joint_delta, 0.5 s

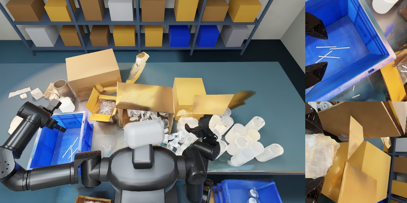R joints 18 -8 -28 -154 19 70 59, 385 -342 216, 81 19 -56, 26 -96 5, 92. L joints -42 111 -36 -115 62 70 -44, 315 535 280, 16 -7 -98, -46 -89 -1, 49. Camera -189 -20 1315, 56 -3 -82, -3 -100 2

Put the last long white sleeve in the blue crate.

L496504497499502497501501
